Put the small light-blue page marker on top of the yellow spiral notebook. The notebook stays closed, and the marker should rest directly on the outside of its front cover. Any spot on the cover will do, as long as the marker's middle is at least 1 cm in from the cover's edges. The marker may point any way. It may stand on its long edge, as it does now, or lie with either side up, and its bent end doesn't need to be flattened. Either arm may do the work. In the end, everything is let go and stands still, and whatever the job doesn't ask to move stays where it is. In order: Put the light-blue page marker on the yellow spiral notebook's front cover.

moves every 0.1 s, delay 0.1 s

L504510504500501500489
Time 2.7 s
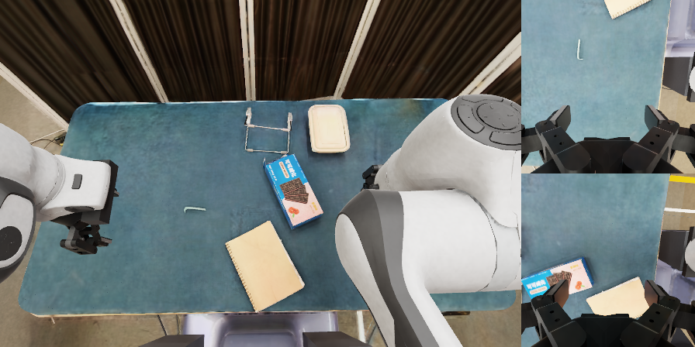C567 R553635284502600499504499400085e554549166 L428632284502600502503502400085e429549164

L507519509500503500489
L513536517499503501483
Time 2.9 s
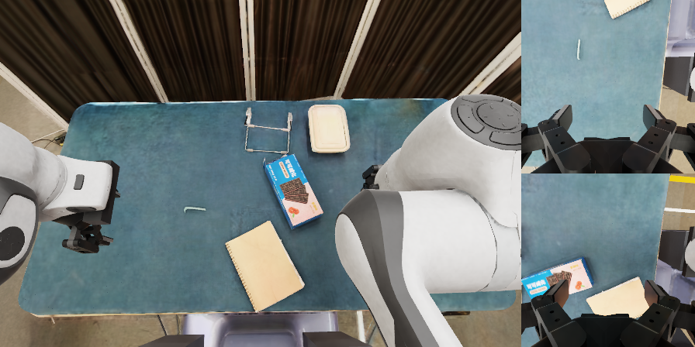C567 R553635284502600499504499400085e554549166 L430636285502600502501502400074e429548167

L516544522499503500490
L520550525500503500481
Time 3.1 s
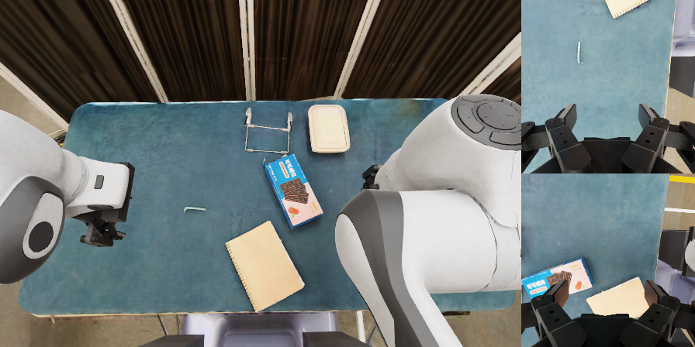C567 R553635284502600499504499400085e554549166 L432642288501600501499501400068e429546172

L520551525500503500489
L520551525500503501481
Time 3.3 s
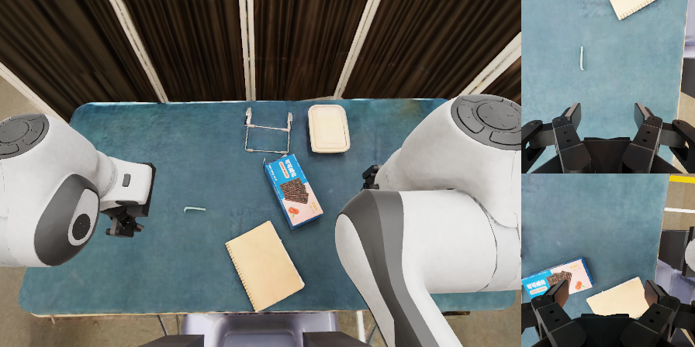C567 R553635284502600499504499400085e554549166 L436652293501600501497501400057e429543183

L521552526500503500489
L520551526500502500480
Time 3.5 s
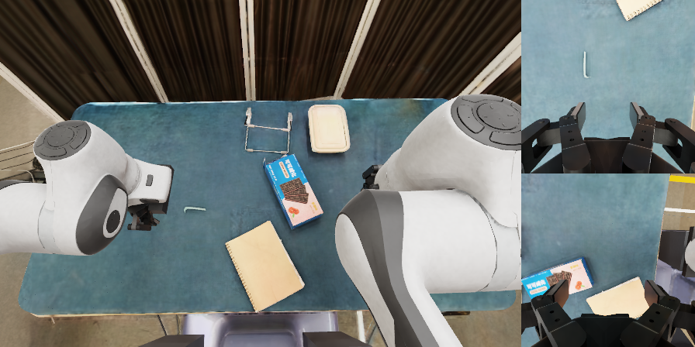C567 R553635284502600499504499400085e554549166 L441666299500600501494501400043e431541198

L518551524499502500489
L514545519499503501490
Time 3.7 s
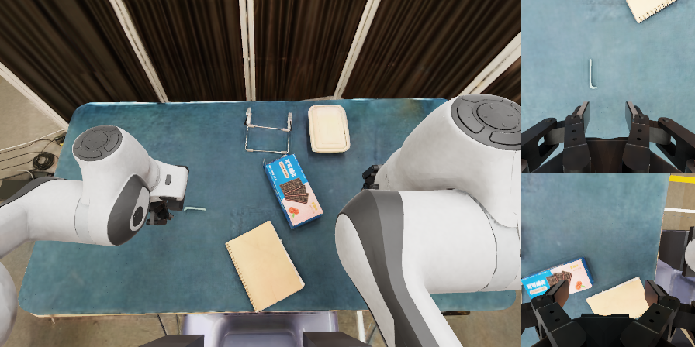C567 R553635284502600499504499400085e554549166 L445677303501600500492500400033e432542211

L510540515500503501500
L504528508
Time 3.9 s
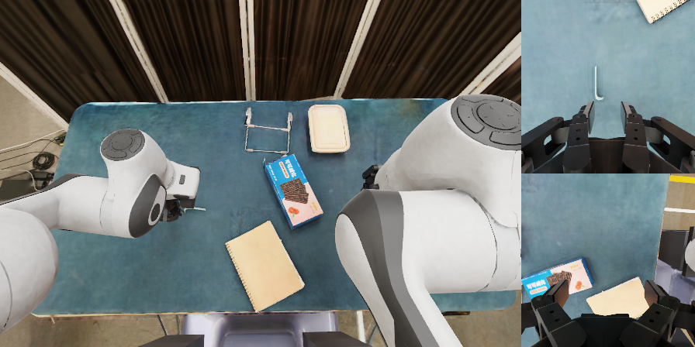C567 R553635284502600499504499400085e554549166 L447685306500600500489500401031e433544221

L501521504
L500510502
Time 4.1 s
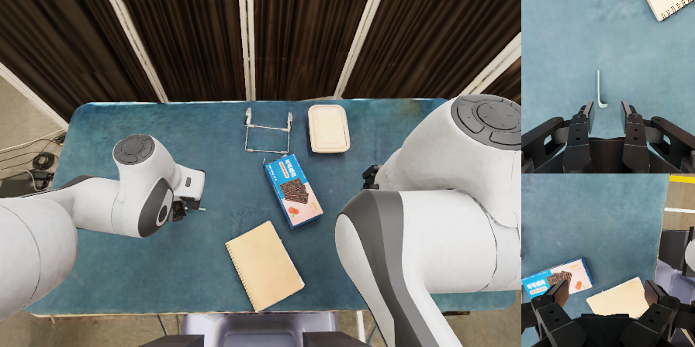C567 R553635284502600499504499400085e554549166 L448689307500600500489500401031e433546225

L500503502
hold
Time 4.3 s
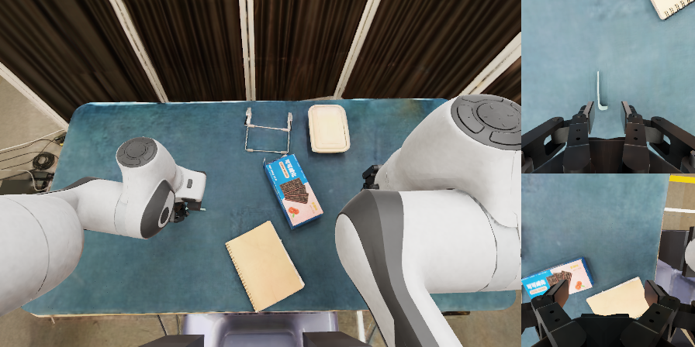C567 R553635284502600499504499400085e554549166 L448691307500600500489500401031e434546227

hold
hold
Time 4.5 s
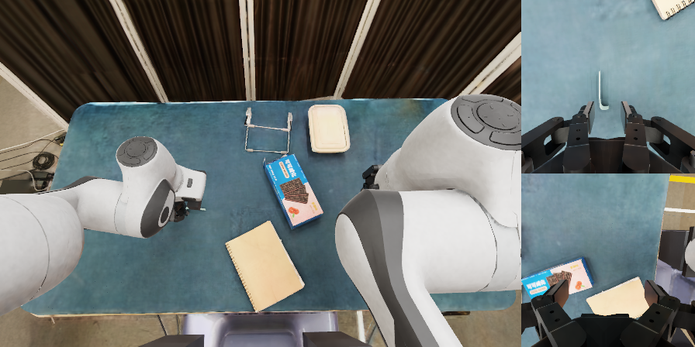C567 R553635284502600499504499400085e554549166 L448691307500600500489500401031e434546227

hold
L503510505
L507521510
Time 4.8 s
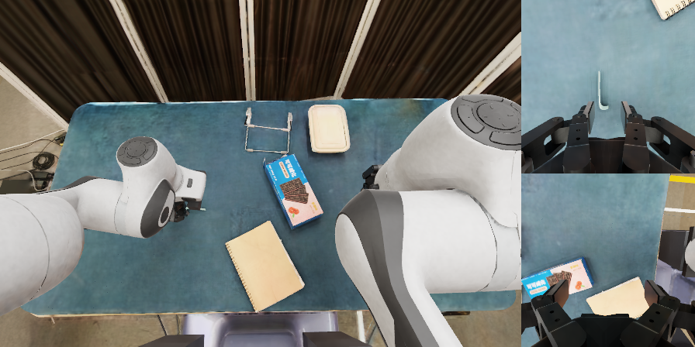C567 R553635284502600499504499400085e554549166 L448691307500600500489500401031e434547228

L508533511500501500500
L506537509
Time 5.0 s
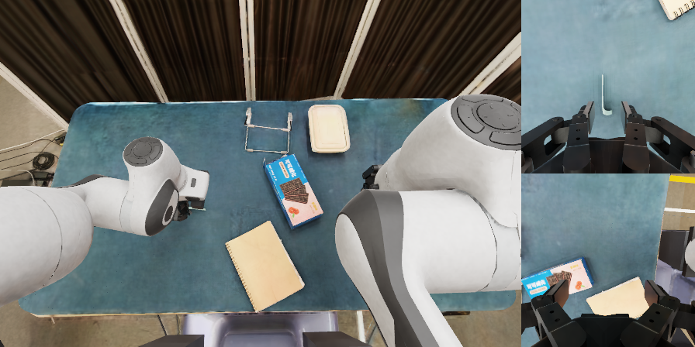C567 R553635284502600499504499400085e554549166 L449696309500600500489500401031e434549233

L501526504500500500469
L500517503500500500469
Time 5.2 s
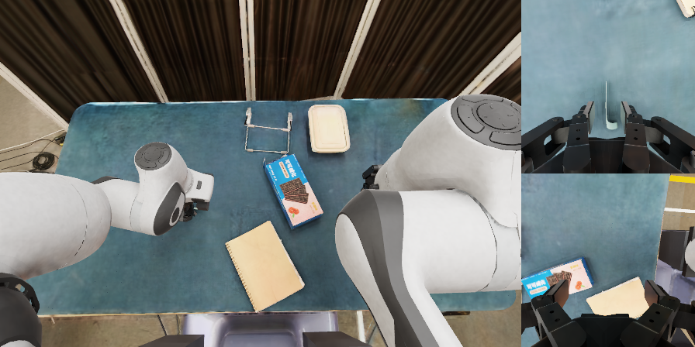C567 R553635284502600499504499400085e554549166 L450703310500600500488500401029e435552240

L500506501500500500473
L500503501501500500482
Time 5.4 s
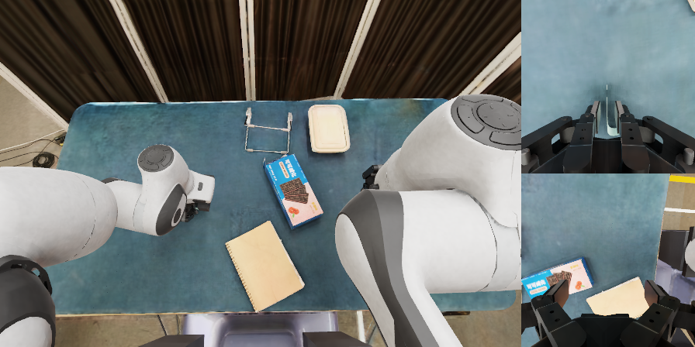C567 R553635284502600499504499400085e554549166 L450706311500600499488499401009e435554242

L500501501501500500491
hold
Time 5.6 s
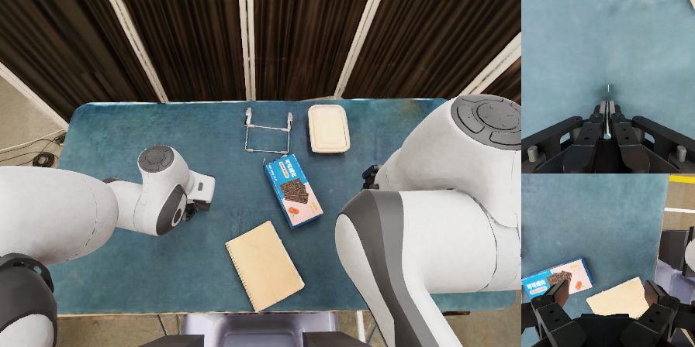C567 R553635284502600499504499400085e554549166 L450706311500600500488500401002e435554242

hold
hold
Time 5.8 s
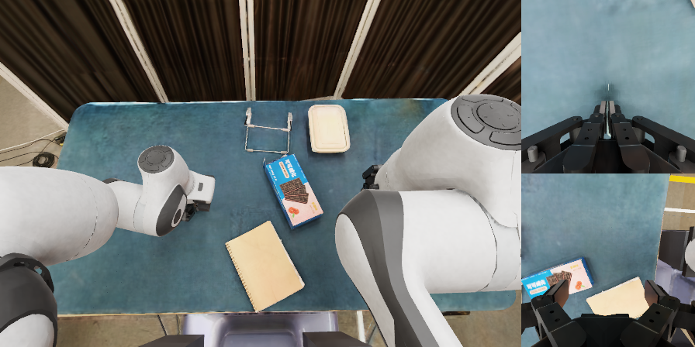C567 R553635284502600499504499400085e554549166 L450706311500600500488500401002e435554242

L500489500
L500476500
L500463499
